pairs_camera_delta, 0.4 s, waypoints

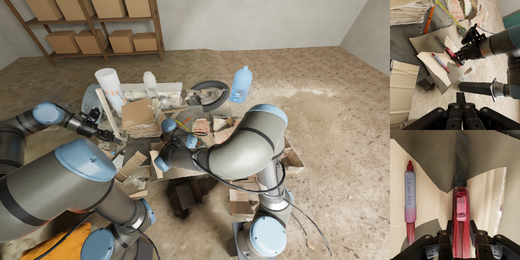R -126 178 999, 2 65 76, 87 -39 30, 30. L -389 59 789, 74 45 51, 64 -22 -74, 0. Camera 897, -2 -65 -76

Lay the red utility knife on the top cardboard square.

R: position x=+0 y=+3 z=+2 rotation rx=+0.0 ry=+0.2 rz=+0.2 grip=+24 | L: position x=+0 y=+0 z=+0 grip=-1
